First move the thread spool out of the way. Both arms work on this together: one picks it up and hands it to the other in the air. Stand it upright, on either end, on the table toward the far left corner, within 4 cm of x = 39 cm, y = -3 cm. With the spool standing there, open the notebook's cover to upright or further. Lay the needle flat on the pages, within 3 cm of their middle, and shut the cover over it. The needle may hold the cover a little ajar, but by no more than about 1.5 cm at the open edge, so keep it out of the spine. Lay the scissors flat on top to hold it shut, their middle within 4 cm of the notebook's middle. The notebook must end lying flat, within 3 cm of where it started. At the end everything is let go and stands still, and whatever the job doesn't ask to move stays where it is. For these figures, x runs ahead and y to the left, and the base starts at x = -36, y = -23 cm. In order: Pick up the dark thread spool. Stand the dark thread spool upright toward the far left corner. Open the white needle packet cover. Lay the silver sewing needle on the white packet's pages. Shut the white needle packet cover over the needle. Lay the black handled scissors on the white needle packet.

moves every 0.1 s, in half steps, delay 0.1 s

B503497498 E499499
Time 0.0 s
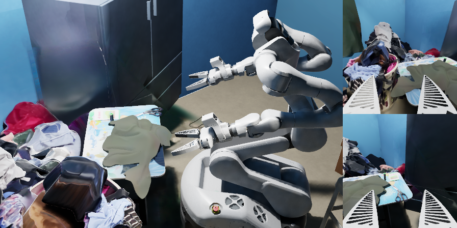C534 R519762702407536512514504599119e675709659 L498762568408537512514503599119e661708549 E500544

B507493500
B510489500
B513486500
B514484500
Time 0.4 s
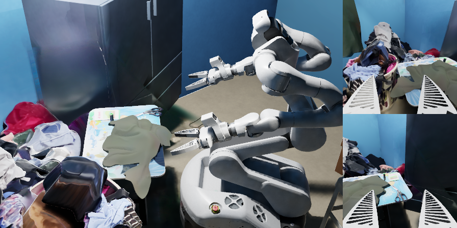C534 R518762704407536512514504599119e674709660 L497762570408537512514503599119e660708551 E500544

B515484500
B515484500
B515484500
B515484500
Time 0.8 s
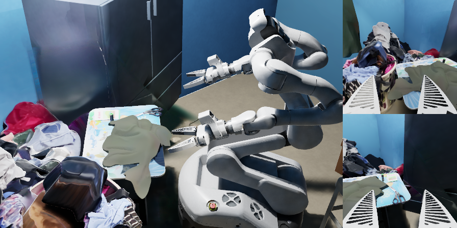C534 R515762708407536512514504599119e671709664 L494762574408537512514503599119e657708555 E500544

B515483500
B515483500
B515483500
B514483500
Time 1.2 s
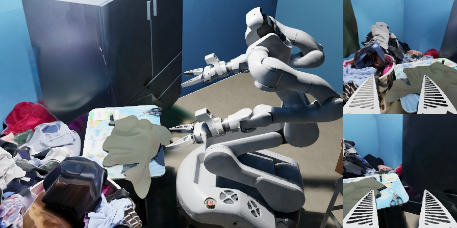C534 R512762712407536512514504599119e669709668 L491762578408537512514503599119e654708559 E500544

B514483500
B514484500
B515484500
B515484500
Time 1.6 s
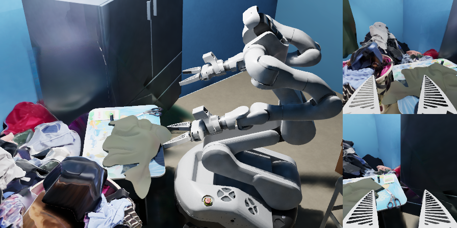C534 R510762716407536512514504599119e666709672 L488762582408537512514503599119e652708563 E500544

B515484500
B515483500
B515483500
B515483500
